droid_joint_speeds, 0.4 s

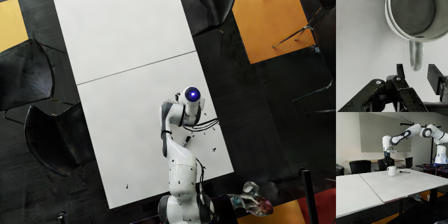R joints -7 65 -18 -58 24 117 48, 735 -204 108, -3 11 -99, 97 24 0, 36. Camera 613 -89 1557, 8 -2 -100, -31 -95 0

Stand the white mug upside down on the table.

[-0.02, 0.11, 0.02, 0.10, 0.00, 0.02, 0.00, 0.59]
